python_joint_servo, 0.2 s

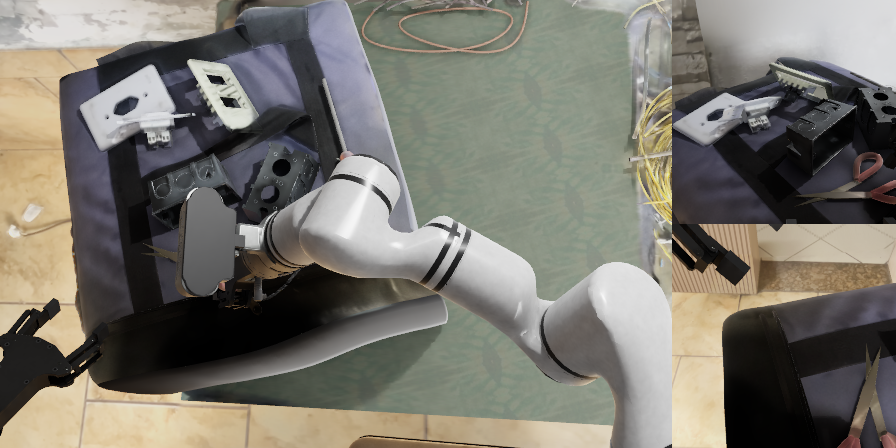R joints 109 112 -102 -39 -99 -73 152, 306 273 403, -3 59 -81, 100 5 0, 43. L joints 24 -78 20 101 70 105 -142, 238 418 473, 75 -31 -58, -38 -92 0, 62. Camera 156 0 1202, 25 17 -95, 4 -99 -16
right.servo_j([1.895, 1.962, -1.772, -0.684, -1.731, -1.275, 2.647])
right.gripper.move(0.043)
left.servo_j([0.411, -1.358, 0.341, 1.759, 1.227, 1.829, -2.475])
left.gripper.move(0.062)

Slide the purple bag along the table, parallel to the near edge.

right.servo_j([1.924, 1.937, -1.759, -0.669, -1.718, -1.298, 2.653])
right.gripper.move(0.044)
